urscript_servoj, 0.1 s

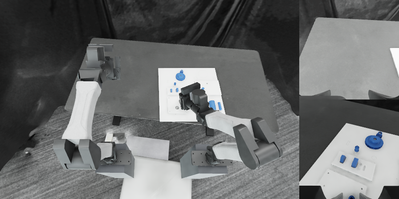R joints 21 77 21 23 -2 -2, 305 -126 36, 77 34 -53, 40 -91 1, 31. L joints 0 73 72 -41 0 1, 342 248 229, 75 -1 -66, -2 -100 -1, 74. Camera -131 50 871, 47 1 -88, 1 -100 -1
servoj([0.3728, 1.3356, 0.3726, 0.3947, -0.0309, -0.0298]) # right
rq_move(147) # right
servoj([-0.0061, 1.2741, 1.2627, -0.7103, 0.0084, 0.0170]) # left
rq_move(0) # left

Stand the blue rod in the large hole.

servoj([0.3743, 1.1862, 0.3755, 0.3709, -0.0262, -0.0312]) # right
rq_move(146) # right
